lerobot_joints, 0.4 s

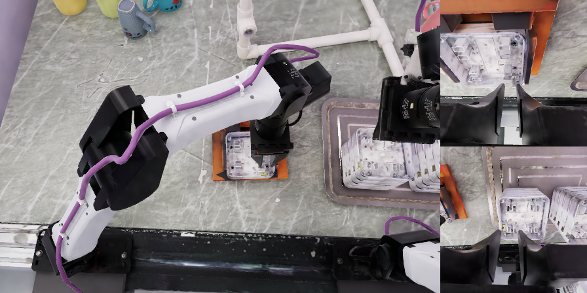R joints 10 67 62 -64 5 12, 219 -274 172, 38 -3 -93, -6 -100 1, 30. L joints -57 131 111 -70 2 -59, 201 -71 58, -2 -2 -100, 3 -100 2, 21. Camera -2 7 706, 34 3 -94, 3 -100 -2
{"right_j1.pos": 10.2, "right_j2.pos": 66.7, "right_j3.pos": 61.8, "right_j4.pos": -64.0, "right_j5.pos": 5.5, "right_j6.pos": 12.2, "right_grip.pos": 35, "left_j1.pos": -56.7, "left_j2.pos": 131.1, "left_j3.pos": 110.6, "left_j4.pos": -70.2, "left_j5.pos": 1.8, "left_j6.pos": -58.7, "left_grip.pos": 24}

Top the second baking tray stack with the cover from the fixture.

{"right_j1.pos": 23.5, "right_j2.pos": 67.5, "right_j3.pos": 60.9, "right_j4.pos": -62.2, "right_j5.pos": 2.2, "right_j6.pos": 4.2, "right_grip.pos": 35, "left_j1.pos": -46.6, "left_j2.pos": 114.1, "left_j3.pos": 92.3, "left_j4.pos": -70.0, "left_j5.pos": 0.9, "left_j6.pos": -46.7, "left_grip.pos": 24}
